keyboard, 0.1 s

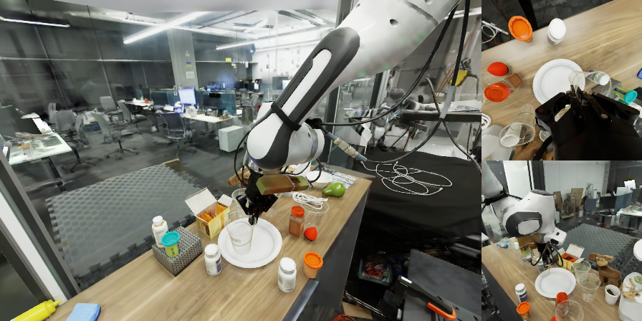R 19 403 474, -19 98 -7, -89 -21 -41, 2. Camera 541, -2 40 92, 100 5 0

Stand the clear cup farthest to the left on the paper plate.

> f5 w3 x2
